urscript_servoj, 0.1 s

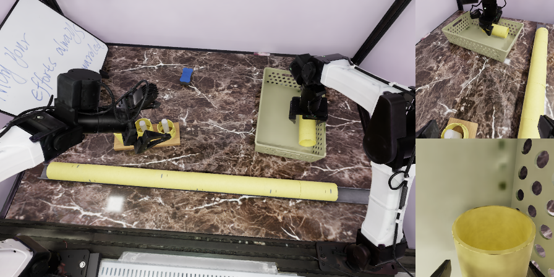R joints 17 131 104 -69 14 26, 415 -348 36, -4 -25 -97, -23 -94 25, 65. L joints -30 85 59 -10 36 22, 310 104 219, 27 -84 -47, -95 -31 1, 92. Camera 0 5 724, 45 -3 -89, -2 -100 2
servoj([0.2901, 2.2810, 1.8196, -1.2033, 0.2425, 0.4576]) # right
rq_move(77) # right
servoj([-0.5303, 1.4792, 1.0360, -0.1717, 0.6314, 0.3864]) # left
rq_move(2) # left

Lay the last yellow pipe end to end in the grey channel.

servoj([0.2806, 2.2869, 1.7973, -1.1906, 0.2290, 0.4369]) # right
rq_move(0) # left
